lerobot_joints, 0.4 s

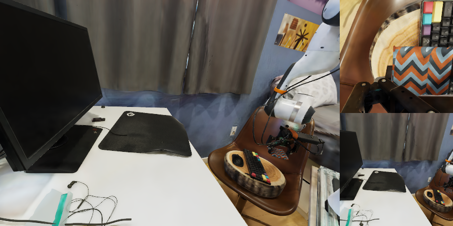R joints -46 34 -6 -141 41 173 -28, 220 -364 -47, 0 2 -100, 89 47 1, 81. Camera 214 593 398, 62 -70 -36, -71 -69 12
{"j1.pos": -45.5, "j2.pos": 34.0, "j3.pos": -5.6, "j4.pos": -140.9, "j5.pos": 41.0, "j6.pos": 172.6, "j7.pos": -28.2, "grip.pos": 92}

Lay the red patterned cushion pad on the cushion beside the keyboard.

{"j1.pos": -59.5, "j2.pos": 55.7, "j3.pos": 1.7, "j4.pos": -122.8, "j5.pos": 41.5, "j6.pos": 176.5, "j7.pos": -36.9, "grip.pos": 47}
